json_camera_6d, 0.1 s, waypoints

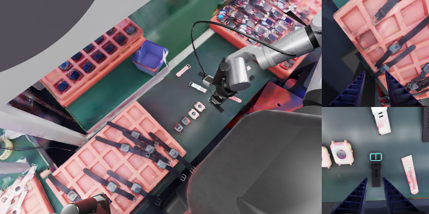R 279 -18 886, 0 34 94, 74 -64 23, 34. L -171 351 614, 0 34 94, -27 -91 33, 44. Camera 862, 0 -33 -94
{"right": {"position": [0.279, -0.018, 0.886], "rotation": [-0.677, -0.694, 0.244, 0.736, -0.636, 0.231], "gripper": 0.034}, "left": {"position": [-0.171, 0.351, 0.614], "rotation": [-0.963, 0.254, -0.091, -0.270, -0.906, 0.327], "gripper": 0.044}}

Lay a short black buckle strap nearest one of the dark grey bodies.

{"right": {"position": [0.281, -0.015, 0.894], "rotation": [-0.671, -0.700, 0.245, 0.741, -0.632, 0.225], "gripper": 0.034}, "left": {"position": [-0.171, 0.351, 0.614], "rotation": [-0.963, 0.255, -0.091, -0.271, -0.906, 0.326], "gripper": 0.044}}
